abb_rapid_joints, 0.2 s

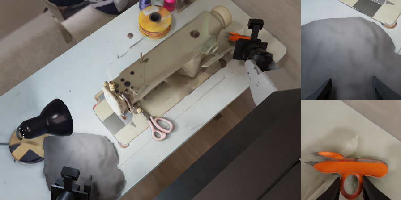R joints 22 -10 -26 111 -41 -41 -35, 397 -561 50, 53 -52 -67, -71 -70 -1, 31. L joints -23 34 -10 -118 2 32 37, 388 157 50, 45 -59 -67, -80 -61 0, 55. Camera 165 70 982, 28 -24 -93, -64 -77 0
T_ROB_R: MoveAbsJ [22.2,-9.7,-26.0,110.9,-40.7,-41.0,-34.8], vmax, fine, tool0;
T_ROB_R: g_MoveTo 30.5;
T_ROB_L: MoveAbsJ [-23.1,33.7,-10.1,-118.3,1.5,32.4,36.5], vmax, fine, tool0;
T_ROB_L: g_MoveTo 55.3;

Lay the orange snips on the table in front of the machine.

T_ROB_R: MoveAbsJ [25.6,-9.4,-26.0,113.7,-40.5,-40.8,-32.9], vmax, fine, tool0;
T_ROB_R: g_MoveTo 0.0;
T_ROB_L: g_MoveTo 55.7;
